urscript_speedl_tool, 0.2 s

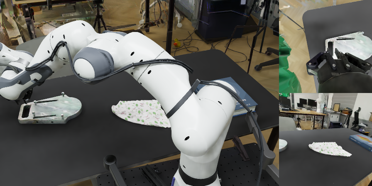R -523 812 997, -6 94 33, 99 1 13, 30. Camera 896, 0 61 79, 100 0 0

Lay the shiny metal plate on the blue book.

speedl(in_tool([-0.008, -0.002, 0.027, -0.02, 0.01, -0.04]), a=5)
rq_move(165)
